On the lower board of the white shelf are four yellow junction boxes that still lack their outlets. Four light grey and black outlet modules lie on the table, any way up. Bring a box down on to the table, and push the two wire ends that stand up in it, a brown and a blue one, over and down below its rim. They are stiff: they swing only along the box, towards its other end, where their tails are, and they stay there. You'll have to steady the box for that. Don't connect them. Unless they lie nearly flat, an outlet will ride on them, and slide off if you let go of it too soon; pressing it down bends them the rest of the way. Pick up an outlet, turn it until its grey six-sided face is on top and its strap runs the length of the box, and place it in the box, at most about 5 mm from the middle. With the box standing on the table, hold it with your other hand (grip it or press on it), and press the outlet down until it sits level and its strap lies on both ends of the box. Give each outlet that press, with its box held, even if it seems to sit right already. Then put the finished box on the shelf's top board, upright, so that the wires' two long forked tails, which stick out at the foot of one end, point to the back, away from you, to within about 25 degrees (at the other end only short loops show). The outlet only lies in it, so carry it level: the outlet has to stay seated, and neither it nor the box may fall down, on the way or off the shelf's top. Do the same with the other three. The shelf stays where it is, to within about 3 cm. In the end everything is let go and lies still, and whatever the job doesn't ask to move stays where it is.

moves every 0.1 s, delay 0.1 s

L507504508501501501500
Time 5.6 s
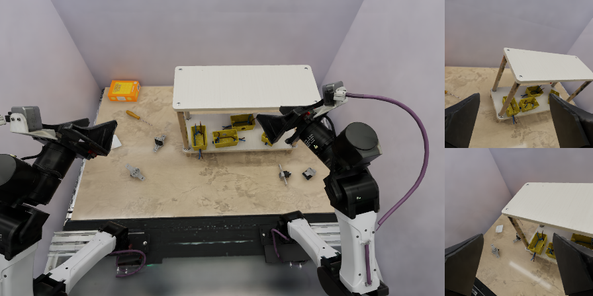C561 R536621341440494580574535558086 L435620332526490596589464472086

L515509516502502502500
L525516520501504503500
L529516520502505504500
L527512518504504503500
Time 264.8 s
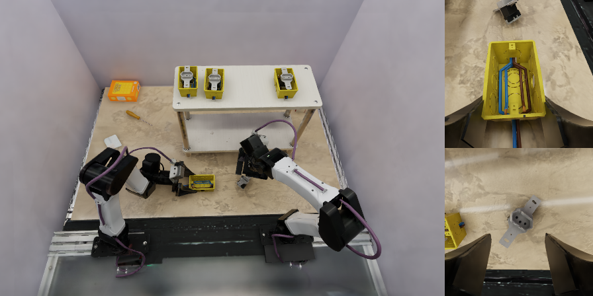C561 R534727349488590542598517493067 L484742342598518500500499400060

R489503500497466517500
R488503498497466518500
R488505496496466518500
R488504495496467519500
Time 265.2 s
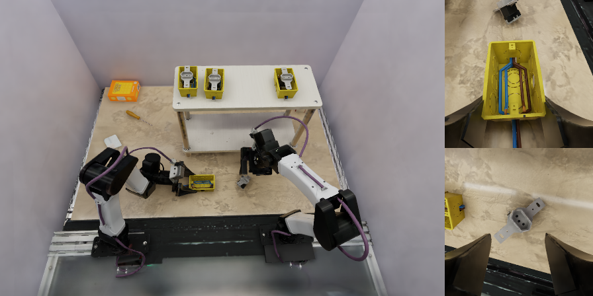C561 R535727349469590532595528515067 L484742342598518500500499400060

R488501497498467521500
R488496500500467522500
R487492503501468523500
R487490503501468523500
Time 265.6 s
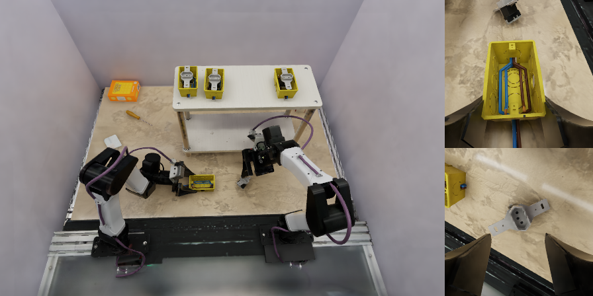C561 R536730349452586516584541535067 L484742342598518500500499400060

R487492503502470521500
R489494502502473519500
R490496501502478516500
R490495499502484514500
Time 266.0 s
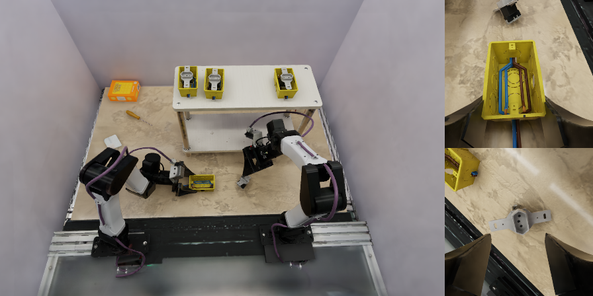C561 R536730352440580502569550553067 L484742342598518500500499400060

R491494498502490512500
R491493498501494511500
R491493499500497510500
R491494500500498509500
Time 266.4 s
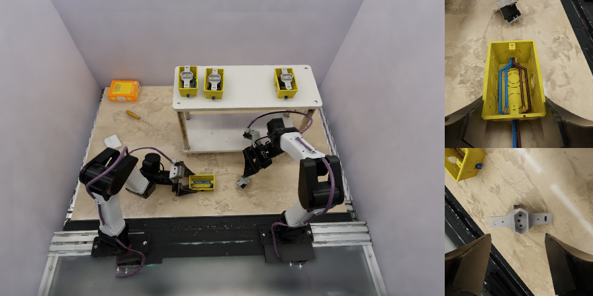C561 R536730351437578497561552560067 L484742342598518500500499400060

R491494500500498509500
R491494501500499508500
R492495501500499507500
R494496501500499505500
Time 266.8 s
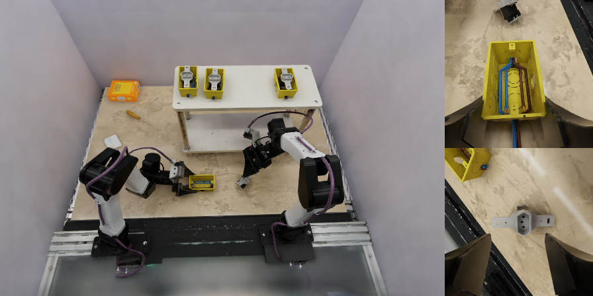C561 R535729351434575496559554560067 L484742342598518500500499400060

R496497501500500504500
R498499501
hold
hold
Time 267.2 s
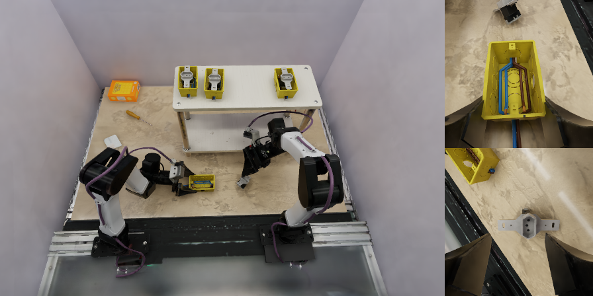C561 R534728351431572496556557560067 L484742342598518500500499400060

hold
hold
R499510501501500499478
R498517500502500498478
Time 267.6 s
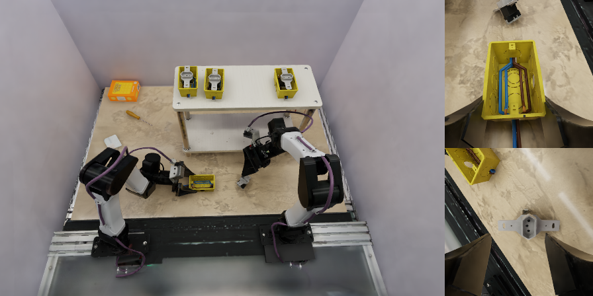C561 R533728351431572496556557561065 L484742342598518500500499400060

R498522500502500498483
R499520497
R499519495
R499517494
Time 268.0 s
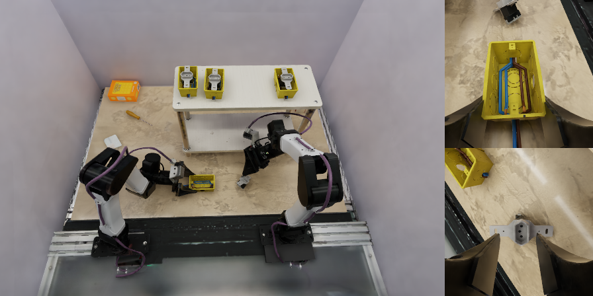C561 R533731353430572499555555562046 L484742342598518500500499400060

R499518491498500498500
R498518490497499497500
R498516491497499497500
R498515490496499498500
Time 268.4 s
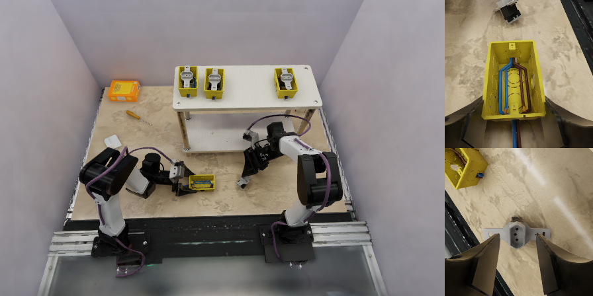C561 R533734353430572499555555563046 L484742342598518500500499400060

R499515488496500498500
R499514487495500498500
R499511488496500498500
R499508491496500498500
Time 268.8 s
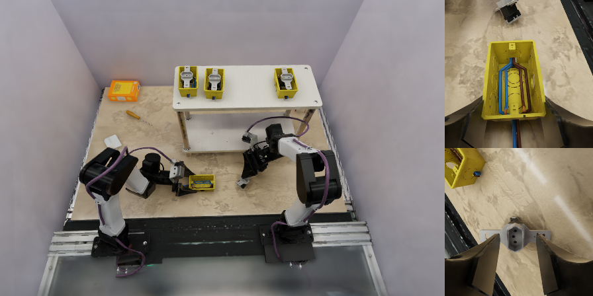C561 R533737352430572498555555563046 L484742342598518500500499400060

R499507491497500498500
R499507490497500498500
R499507490497500498500
R500506491497500498500
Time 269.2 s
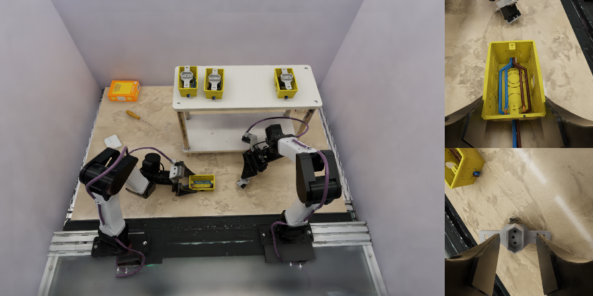C561 R532737351430572497555556562046 L484742342598518500500499400060

R501503496
R501501500
R502501500
hold
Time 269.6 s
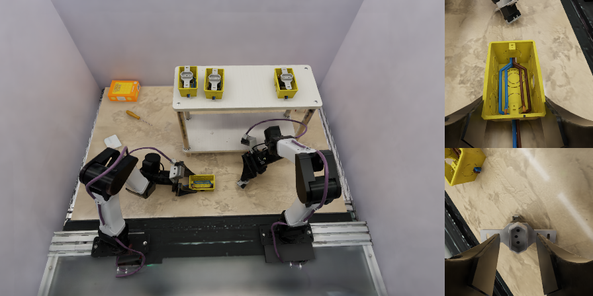C561 R532738350431572496555557561046 L484742342598518500500499400060

hold
hold
hold
hold
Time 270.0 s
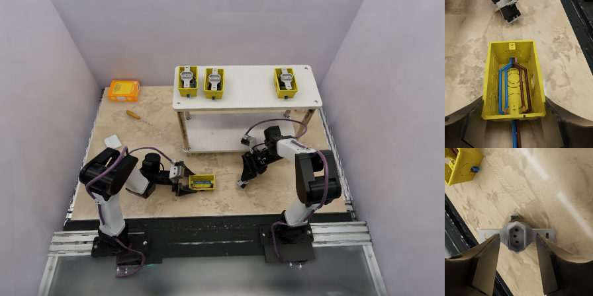C561 R533739350432573496556556561046 L484742342598518500500499400060

R500500500500500500460
R500500500500500500460
R500500500500500500465
R500500500500500500478
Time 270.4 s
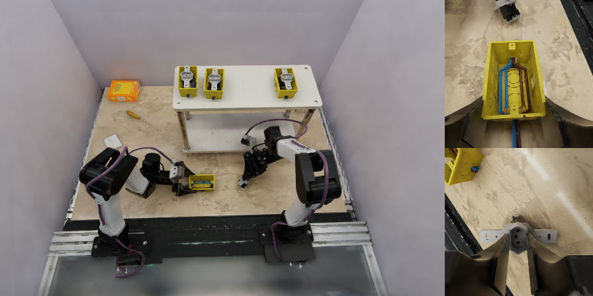C561 R533739350432573496556556561022 L484742342598518500500499400060

R500499500500500500478
R500499500500500500478
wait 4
R502488497498501498490
R504476495496502496490
R500473502500506494490
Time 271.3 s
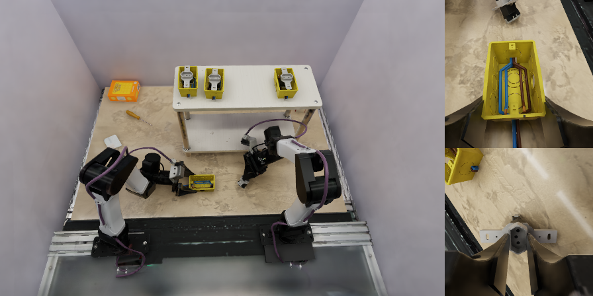C561 R533738349432573495557556560022 L484742342598518500500499400060

R495473513507510493490
R487478513511515491490
R482481511512520488490
R475481507510523487490
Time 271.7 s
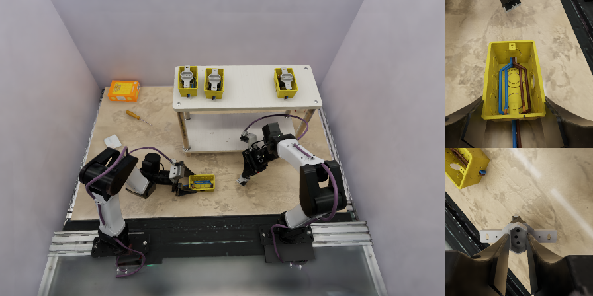C561 R531731349438578503565549559022 L484742342598518500500499400060

R472480505508525487490
R472482503505527485490
R475485501503528482490
R473481506505529482490
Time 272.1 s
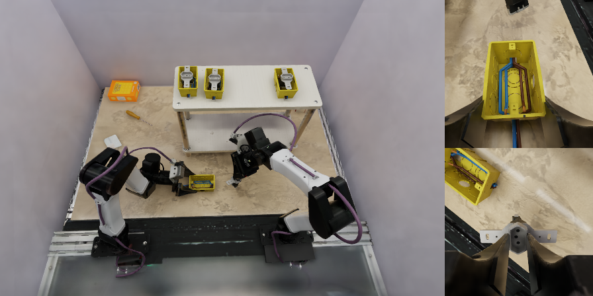C561 R521727344451586516578535551022 L484742342598518500500499400060

R471476511508529483490
R471478513509529484490
R472482513510529484490
R471485511511528485490
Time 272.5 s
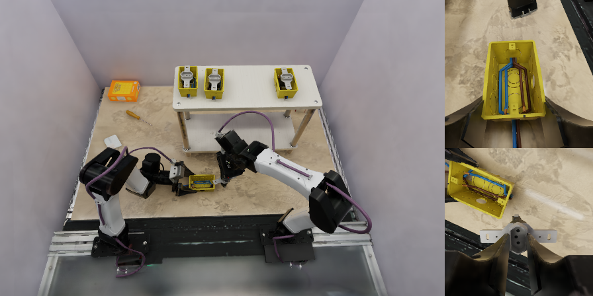C561 R509721343469591528591520538022 L484742342598518500500499400060

R470486510512527486490
R468488510512525488490
R469489511512522490490
R480491512510518492490
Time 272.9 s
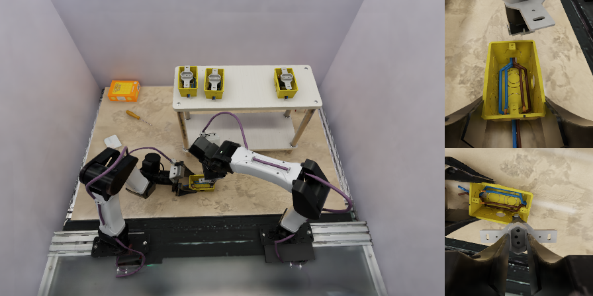C561 R497719342486591539597506522022 L484742342598518500500499400060

R484493513510516495490
R487493513510514496490
R486493514510512498490
R489499511508509498490
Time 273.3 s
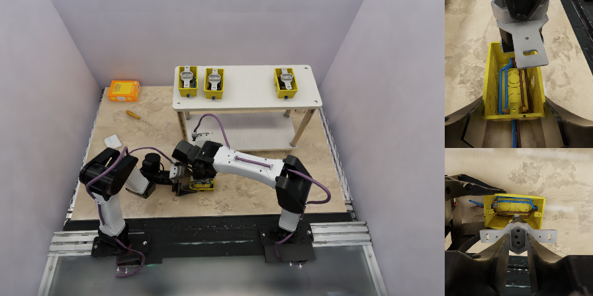C561 R490718343495589544599500511022 L484742342598518500500499400060

R496504510506507498490
R501506509505505498490
R501506508504503499490
R501508508504502499490
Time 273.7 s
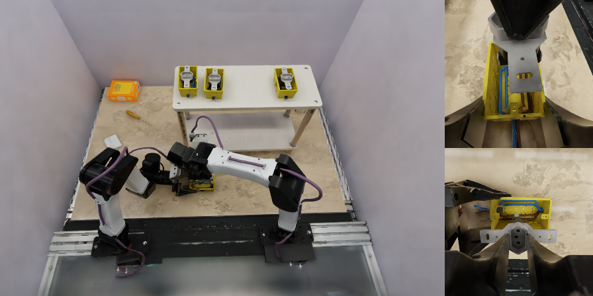C561 R488719343497589546600500506022 L484742342598518500500499400060

R501510507504502499490
R501511507503502499490
R500509508504502499490
R499506508504502499490
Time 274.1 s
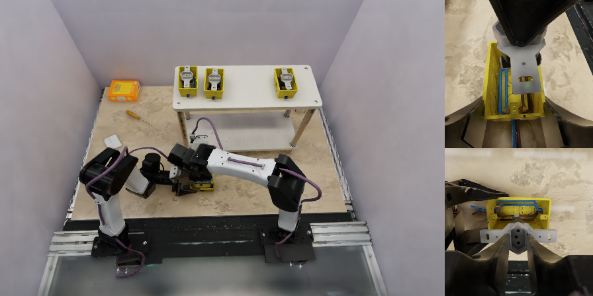C561 R488722342498589546600499506022 L484742342598518500500499400060

R499505508504502499490
R499504508504502499490
R499504508504502499490
R500504508504502499490
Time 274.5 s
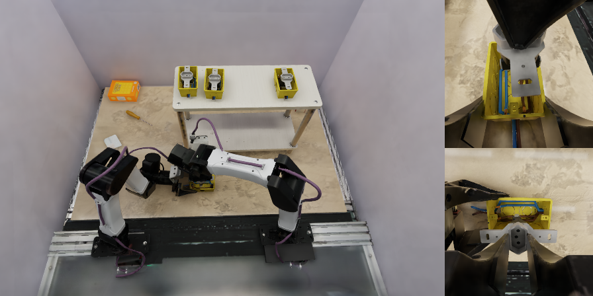C561 R488722343497589546600500506022 L484742342598518500500499400060

R500503507503502499490
R501502506503501499490
R501500504
R501499503
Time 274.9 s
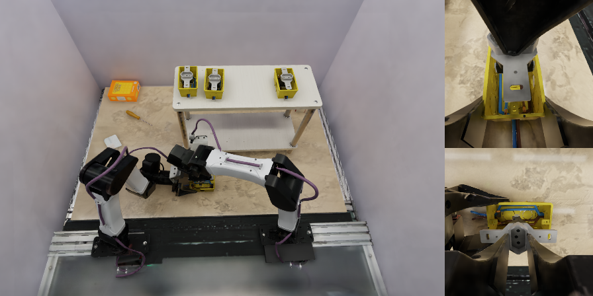C561 R488723344499588548600499505022 L484742342598518500500499400060

hold
hold
hold
hold
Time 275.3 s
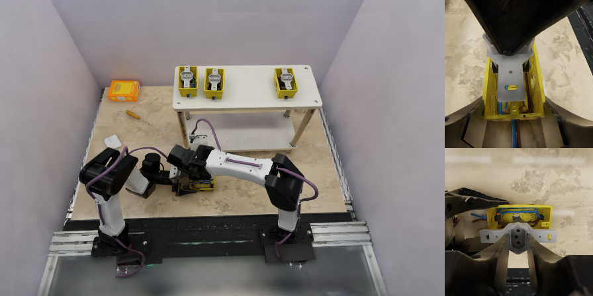C561 R488723345499587549600499505022 L484742342598518500500499400060

R502508499498501502490
R502514499497501504490
R502514499496501504490
R498511500497501505490
R493506501498500507490
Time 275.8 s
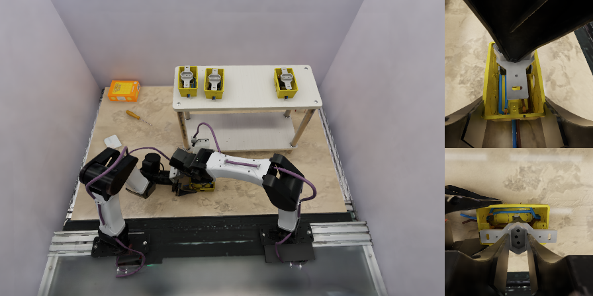C561 R490728344501588548600497504022 L484742342598518500500499400060

R493507500498500506490
R495507498498500505490
R494505499498500505490
R494505499498500504490
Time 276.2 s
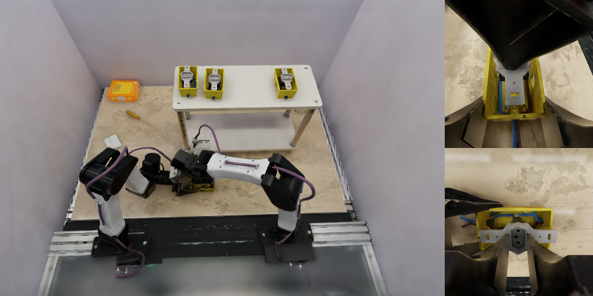C561 R489731344499588548600499504022 L484742342598518500500499400060

R495504499498500504490
R495504498497500503490
R497505498497500503490
R497505498497500502490
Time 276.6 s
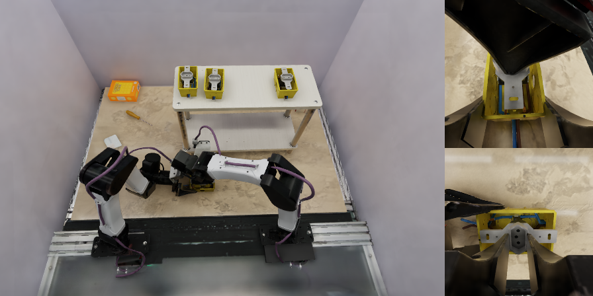C561 R489732344498587549600500504022 L484742342598518500500499400060

R497505498497500502490
R497504498497500502490
R497503498497500502490
R497503498497500502490
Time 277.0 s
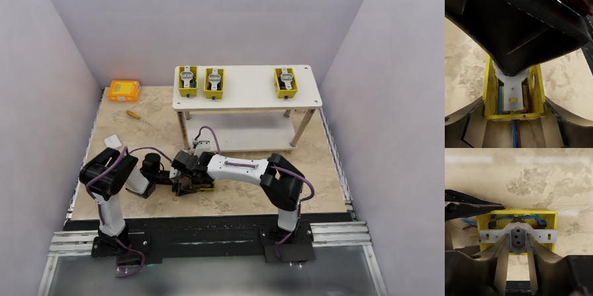C561 R489733344497587549600501504022 L484742342598518500500499400060

R498503497497500502490
R498503498497500502490
R498503497497500501490
R498502498
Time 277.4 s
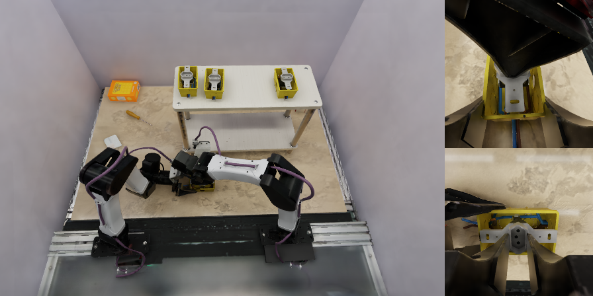C561 R489733344497588548600502504022 L484742342598518500500499400060

R498501499
hold
R499498500
R499498500
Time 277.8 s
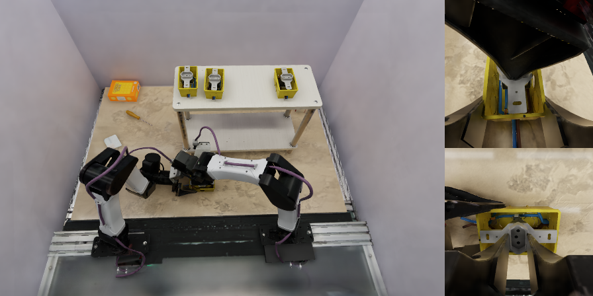C561 R488734344497589546600502504022 L484742342598518500500499400060

R499498501
R499498501
R499498501
R499498501
R499498501
R499495501
R500492502
R500494502
R501497501
R502500500
R502502500
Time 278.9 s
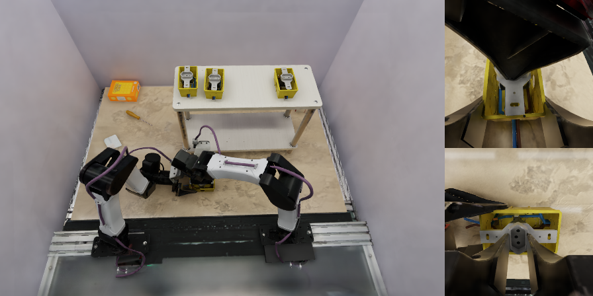C561 R488733344496588546600503504022 L484742342598518500500499400060

R502502500
R502502500
R502502500
R502502500
R502501500
R502502499
R501501499
R501501499
R501501500
R502502500
R502501500
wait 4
R500500500500500500522
R500500500500500500522
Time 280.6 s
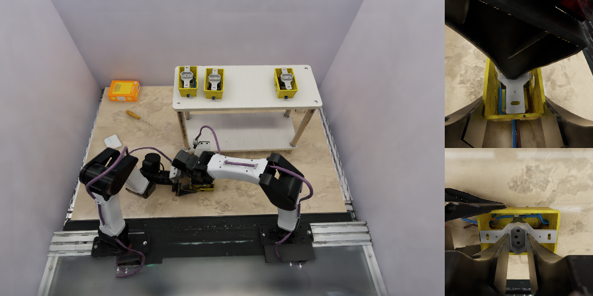C561 R488733344496589546600502504022 L484742342598518500500499400060

R499499500500500501521
R500500500
hold
hold
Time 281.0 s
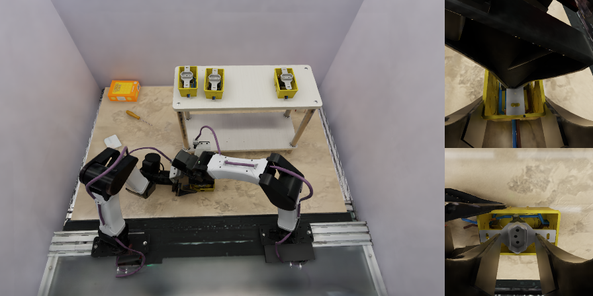C561 R488734344496589546600502504043 L484742342598518500500499400060

R499498500
R499497500
R499497500
R499491500
R499485500498500501500
R499485500493502504500
R498486499488504506500
R497488499483506509500
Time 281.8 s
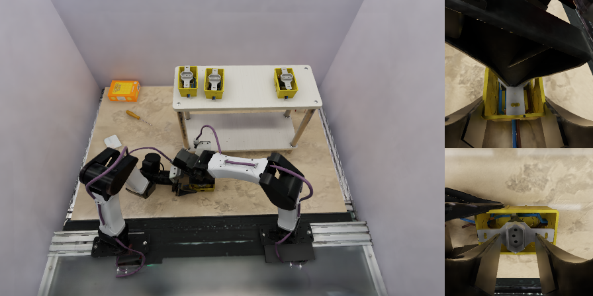C561 R489733344496590543600503502043 L484742342598518500500499400060

R497490497480507511500
R496492494477507511500
R495494492476507512500
R493495490476507512500
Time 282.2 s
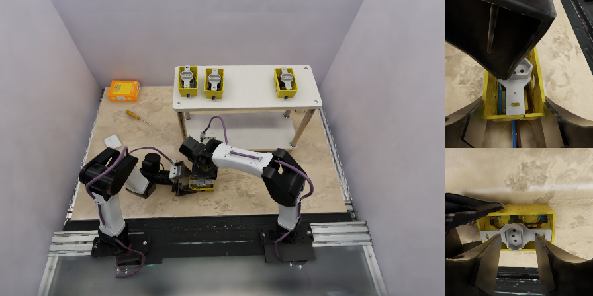C561 R490732346491595528599511495043 L484742342598518500500499400060

R493498489475507511500
R493500489481505507500
R493499490487503504500
R493498491492502502500
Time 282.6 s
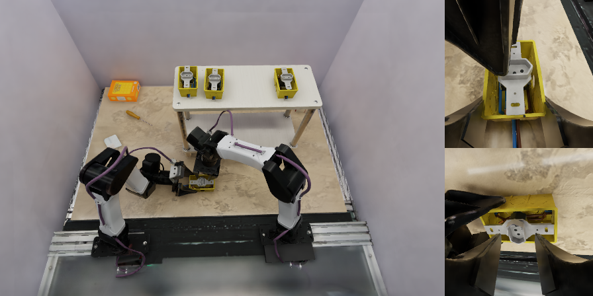C561 R490731346483598511597518485043 L484742342598518500500499400060

R493497493495501501500
R493497495496501501500
R494497496497501500500
R495498497497501500500
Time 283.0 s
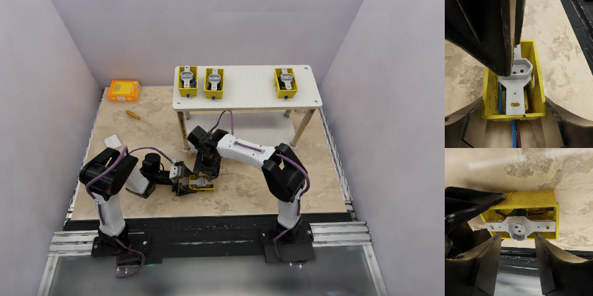C561 R490731345482598508597519484043 L484742342598518500500499400060

R498500496
R499502496
R500501497
R499501498
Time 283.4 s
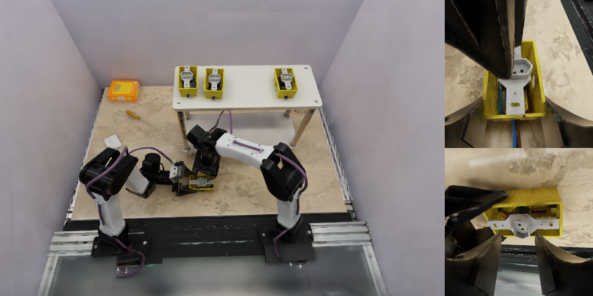C561 R489731345482598506597519482043 L484742342598518500500499400060

hold
hold
hold
hold
R500500501501500500460
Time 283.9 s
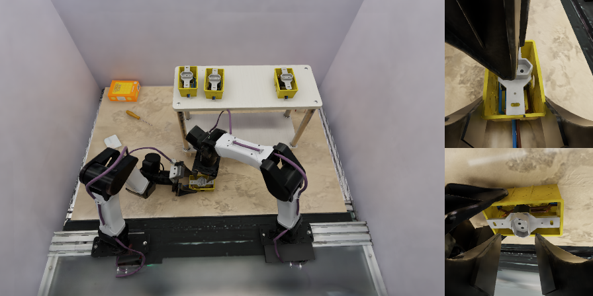C561 R489731344482598505597518483043 L484742342598518500500499400060

R500500501501500500460
R500500501501500500468
hold
hold
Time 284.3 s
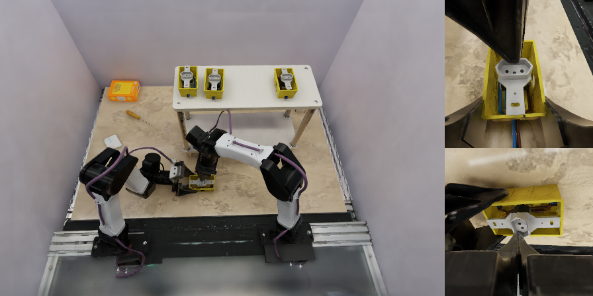C561 R489731344482598505597518483000 L484742342598518500500499400060

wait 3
R500504500
R499507498
R501511498
R504516496499500498500
R510520495498501495500
R513521495498501493500
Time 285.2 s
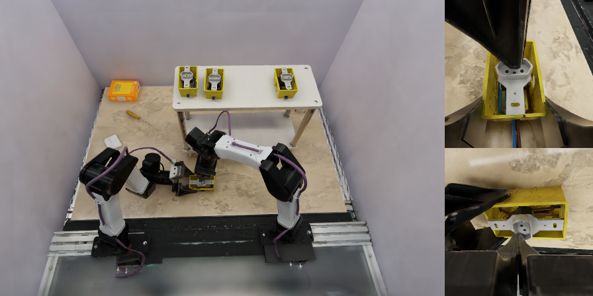C561 R488732344482598506597519483000 L484742342598518500500499400060

R514520495498501493500
R513518495498501493500
R513517495498500494500
R513517495498500494500
R513518495498500494500
R512517495498501494500
R511515496498501494500
R509513496498501495500
R505506498499500498500
R500500500500500501500
R500492500
R499484500
R499485500
R499485500
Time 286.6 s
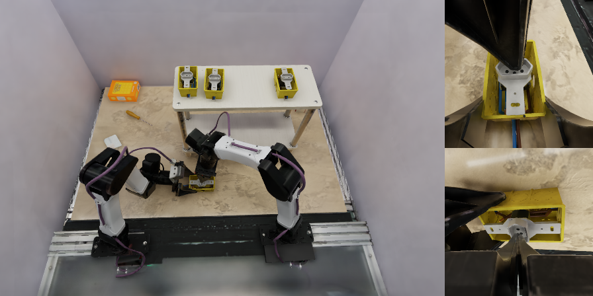C561 R489733344483598506597518483000 L484742342598518500500499400060

R499487500
R499488500
R498488501
R498488501
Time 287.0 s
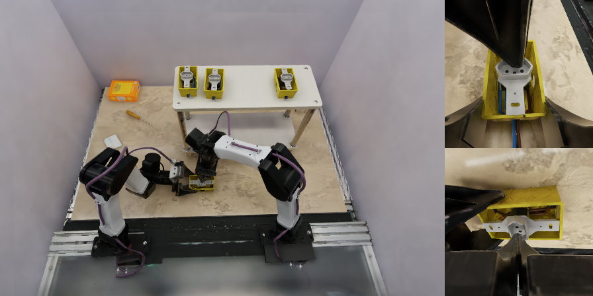C561 R489733343484599505597517483000 L484742342598518500500499400060

R498488501
R498491501
R499493500
R499494500
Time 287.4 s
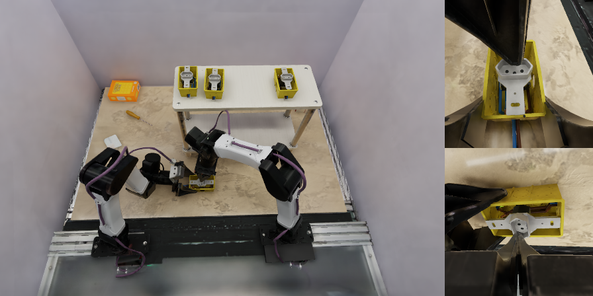C561 R489731344484599505597517483000 L484742342598518500500499400060

R499495500
R499497500
hold
hold
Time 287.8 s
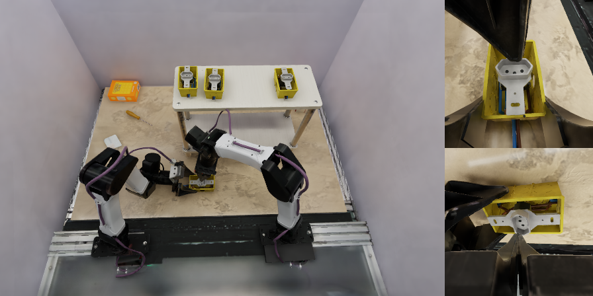C561 R489730344483598506597518483000 L484742342598518500500499400060

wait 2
R506499503502497503540
R512497506504495505540
R515496507508489508540
R515496507511483509540
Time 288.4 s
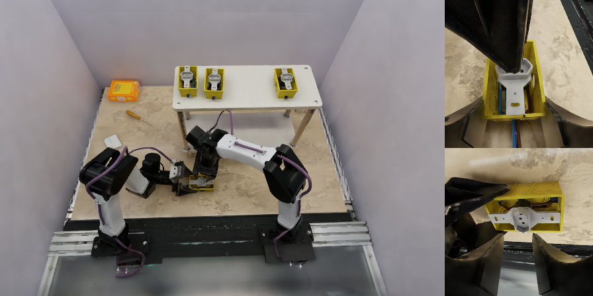C561 R489728343480598508597521486039 L484742342598518500500499400060

R513499508514480510540
R510501507515477511532
R509503506516477511510
R507503507517476512500
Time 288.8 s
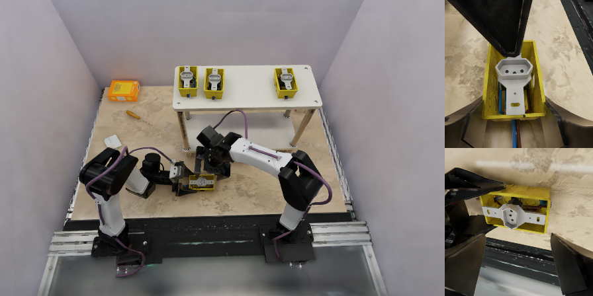C561 R495726344470594514595530503083 L484742342598518500500499400060

R505502507517476513500
R504502508518477513500
R504503508518477514500
R503503507518477514500
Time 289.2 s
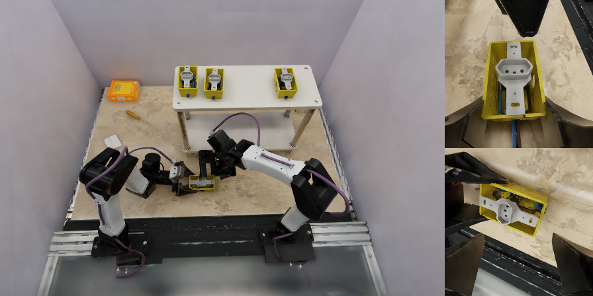C561 R498726343456588519589538526085 L484742342598518500500499400060

R503503506519477514500
R502502506519477514500
R501501505520476514500
R501501505520477514500
